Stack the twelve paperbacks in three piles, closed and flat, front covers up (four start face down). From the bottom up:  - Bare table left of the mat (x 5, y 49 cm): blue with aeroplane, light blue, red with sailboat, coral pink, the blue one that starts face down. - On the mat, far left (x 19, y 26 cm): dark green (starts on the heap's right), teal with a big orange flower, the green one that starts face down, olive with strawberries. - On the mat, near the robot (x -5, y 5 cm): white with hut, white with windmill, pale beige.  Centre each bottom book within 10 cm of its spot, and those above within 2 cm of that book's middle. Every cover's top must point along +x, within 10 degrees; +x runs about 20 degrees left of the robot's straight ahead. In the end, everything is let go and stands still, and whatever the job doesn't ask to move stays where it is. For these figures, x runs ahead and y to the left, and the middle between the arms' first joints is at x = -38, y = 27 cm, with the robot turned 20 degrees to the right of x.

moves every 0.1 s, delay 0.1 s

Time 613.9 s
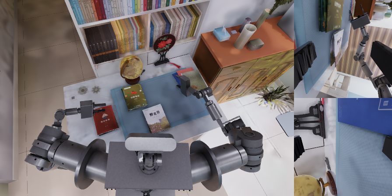C562 R576825461463552577523585453095e654799337 L427802383591529528525405519067e347808287

R526481487502502501500
R546486485503504502500
R554490484502504503500
R555491484502504503500
R556492483503504502500e538496466
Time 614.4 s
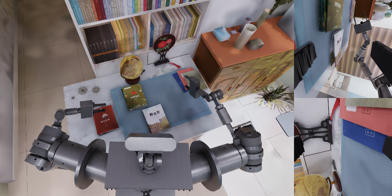C562 R601815452465546582516589457095e673796325 L427802383591529528525405519067e347808287

R556491483503504502500e537494465
R553492484502504502500
R550492485502503502500
R535495489
R521498494501502500500
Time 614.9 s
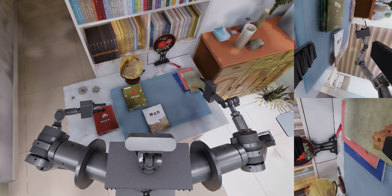C562 R625811445468541585511591460095e689792312 L427802383591529528525405519067e347808287

R509499497e503500493
R502501499
hold
hold
hold
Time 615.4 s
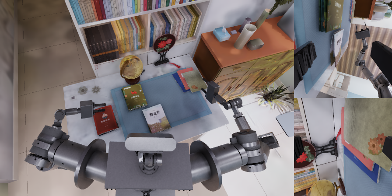C562 R626811444469541586510591460095e692790309 L427802383591529528525405519067e347808287

R504505500
R508511501
R515523501
R521531501499501500500
R517525500
R511516500
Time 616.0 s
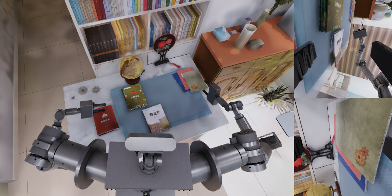C562 R635823445470541586510591460095e695789307 L427802383591529528525405519067e347808287

R505508500
hold
hold
hold
R499505504
R498511507
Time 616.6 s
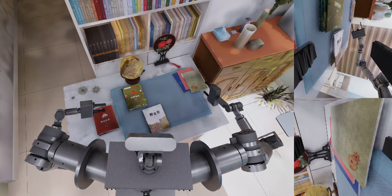C562 R635826446470541586510591460095e695788308 L427802383591529528525405519067e347808287

R497508507
R497503507
R497501508
R497500508
R496500509
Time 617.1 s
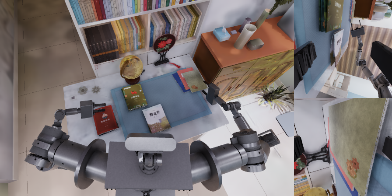C562 R634827450470541586510591460095e693789312 L427802383591529528525405519067e347808287

R496500511
R498499505500500500484
R500498499500500500484
R500494498500501501479
R500491498500501501482
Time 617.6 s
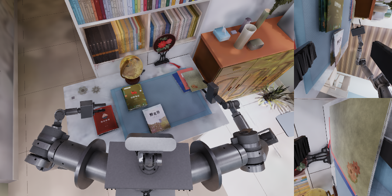C562 R633825452470541586509591460067e691790313 L427802383591529528525405519067e347808287

R500490499500500500479
R500488500500500500482
R499487501500500500478
R499488502500500500482
R499488504501500500479
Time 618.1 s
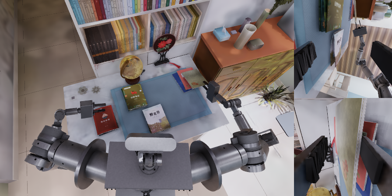C562 R633819452470541586510591460028e692789314 L427802383591529528525405519067e347808287

R499488504501500500482
R499490503500500500478
R499492504500500500482
R499495503500500501495
R499497501500500501495
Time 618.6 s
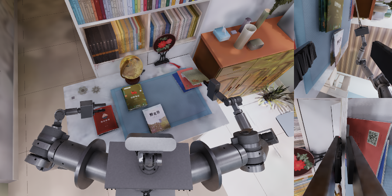C562 R632815453470541586509591460005e691789315 L427802383591529528525405519067e347808287

R500494500e497503499
R500490500
R500490500
R500490500
R500494500
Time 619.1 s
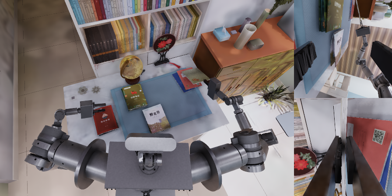C562 R632811453470541586509591460005e691789315 L427802383591529528525405519067e347808287

R500498500
hold
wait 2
R496494495502500500496
R491489491503500500496
R482481482506499500496
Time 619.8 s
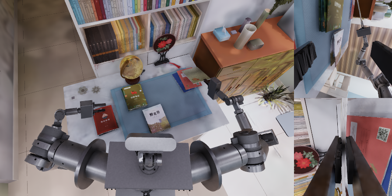C562 R629806450470537588510593464005e690791313 L427802383591529528525405519067e347808287

R474472474510499500496
R468474473511496492496
R463476474512494485496
R459479477515492475496e483513497
R455483479516489465496
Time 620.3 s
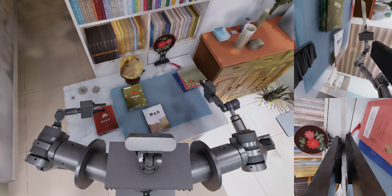C562 R609793437469525592543590490005e684796310 L427802383591529528525405519067e347808287

R451483481516489462496
R450483483518489461496e477510519
R449483484518489461496e472510521
R449484484517490460496
R447483484517490460496
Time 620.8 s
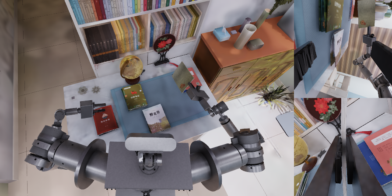C562 R582785428468521592593528525005e670801319 L427802383591529528525405519067e347808287

R446484484517490461496
R451492477514491465496e462509517
R456499469512492467496e450524485
R461507461510492469496
R466513455508493471496
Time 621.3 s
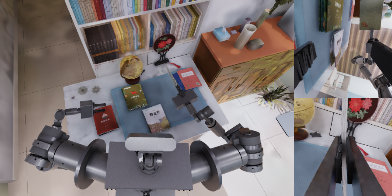C562 R558783413467520592581456538005e644807310 L427802383591529528525405519067e347808287

R468516453507494472496
R468516452507493473496
R471516450507492472496
R475516447507493471496
R476515446507493472496e464469414
